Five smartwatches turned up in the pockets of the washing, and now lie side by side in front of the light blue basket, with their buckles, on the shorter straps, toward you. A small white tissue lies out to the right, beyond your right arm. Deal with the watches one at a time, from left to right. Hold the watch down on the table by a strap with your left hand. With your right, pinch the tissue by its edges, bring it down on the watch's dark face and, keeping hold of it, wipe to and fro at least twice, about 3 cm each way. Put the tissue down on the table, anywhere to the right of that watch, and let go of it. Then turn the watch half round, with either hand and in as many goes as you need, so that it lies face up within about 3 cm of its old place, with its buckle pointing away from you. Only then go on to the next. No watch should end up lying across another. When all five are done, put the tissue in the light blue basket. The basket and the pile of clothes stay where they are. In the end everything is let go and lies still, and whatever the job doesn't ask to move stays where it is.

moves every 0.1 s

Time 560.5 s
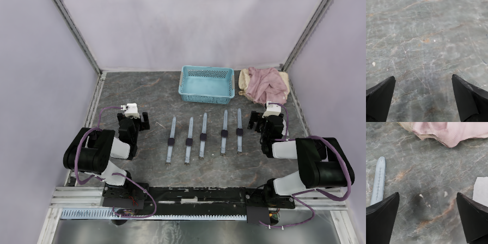C561 R589703370512537592599498488086 L432703372492529595599509506087

R508499499492500502500 L509500490499502499500
R516498498485501504500 L518499479498503498500
R522494499479501506500 L526498470498505498500
R525489501477501506500 L527494468499504497500
R521497495473500507500 L524497468497502497500
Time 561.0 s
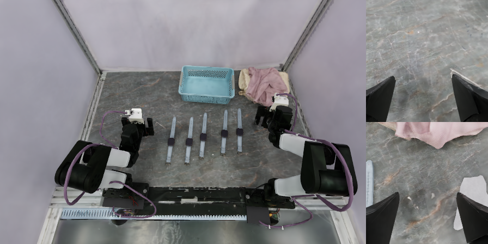C561 R597700373513552585599500484086 L441701364500529596600507497087

R519507489469499508500 L521502467495501497500
R519512485467499508500 L520505465494500497460
R519516484466499508500 L519509464493500498460
R519517484466499508500 L518511463491500498460
R518515484467499508500 L516512463491499499460
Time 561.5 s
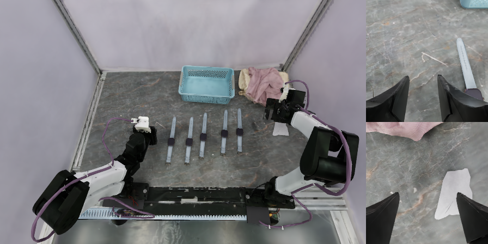C561 R607702373510578562598503481086 L453698351511530595599502488035

R519514485468500508500 L514512463491498500463
R519514484469500508500 L514513463491498500480
R519514484469501508500 L512513464491497501500
R519513484469501508500 L512508467493496500500
R519512484469501507500 L513503469495495500500
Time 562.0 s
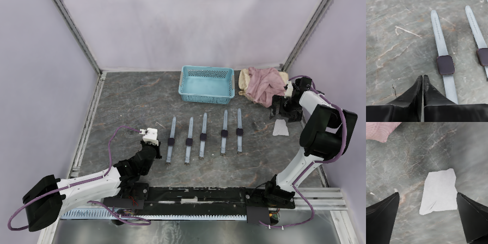C561 R616708375503594533597504478086 L464703335520539590598500479003

R519511482468501507500 L515497472496495498500
R512507480476501505500 L513496476498494497500
R505502478483500503500 L509498481499493497500
R500497477489500502500 L506500485499493498500
R500494484493499501500 L501496493501493497500
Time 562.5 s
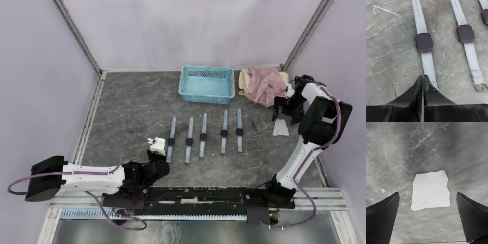C561 R620712372498599513597505476086 L471705324522545587597500475003

R501493490495500500500 L502494496502493496500
R502493493496500499500 L503493498502494496500
R503494495 L505495496502496497500
R503496497 L506494497502496497500
R502498498 L505493498503497497500
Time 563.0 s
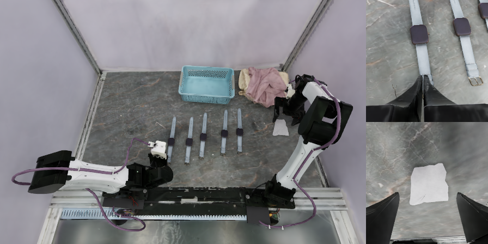C561 R620711370499600509597504476086 L472707321522546586597497476003

L505493499503496498500
L505493499503497498500
R500500502 L505493499503497498500
L503492501503497498500
L502490503504496498500
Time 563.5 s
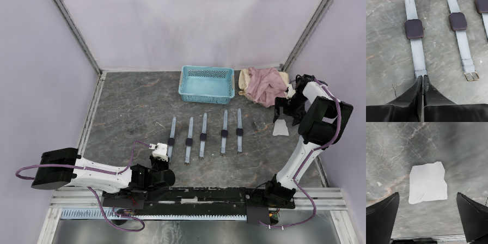C561 R620710370499600509597503476086 L474708319523547585597496476003

L501489504504496499500
L501489504504496499500
L500490504504497500500
L500490504504497500500
L500492504503498500500
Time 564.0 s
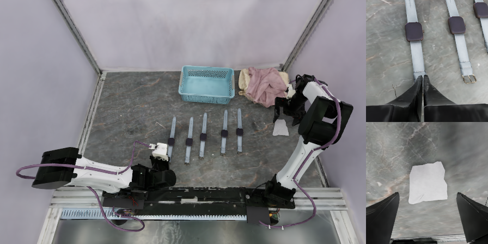C561 R620710370499600509597503476086 L475707319522545587597495478003

L499495503502498500500
L498498502
hold
hold
hold
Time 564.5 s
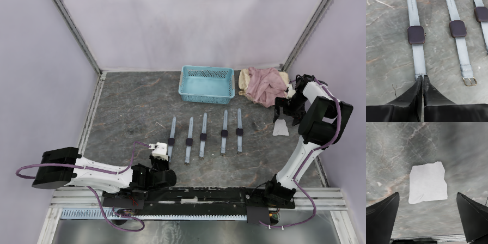C561 R620710370499600509597503476086 L474706320521543588598496479003

hold
R500504497501499500500
R499507494502498500500
R499511494502498500500
R499513494
R501509499503499499500
R502509501503499499500
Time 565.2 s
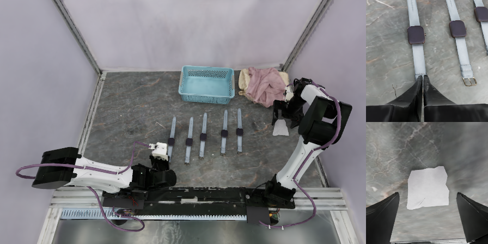C561 R620715369499600509597503477086 L474706320521543588598496479003

R501509500
R501508499
R499510497
R498512494499500501500
R498513492
